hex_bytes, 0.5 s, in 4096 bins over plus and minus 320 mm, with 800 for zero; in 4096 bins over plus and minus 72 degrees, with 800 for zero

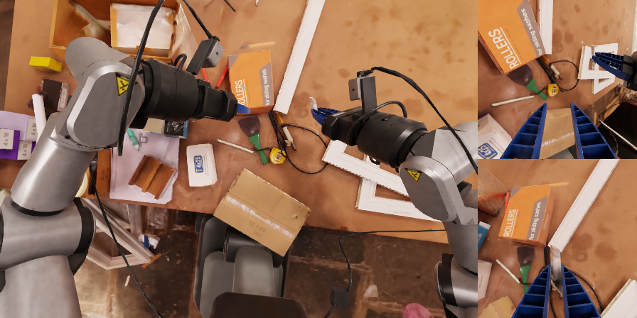R 207 552 110, -38 81 45, 92 29 27, 14. L 1 485 98, 65 76 -1, 75 -64 -17, 33. Camera 728, 0 100 -3, 100 0 0

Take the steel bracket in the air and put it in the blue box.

7DE4928909B18E2ABBFFF800803801800800800AF9
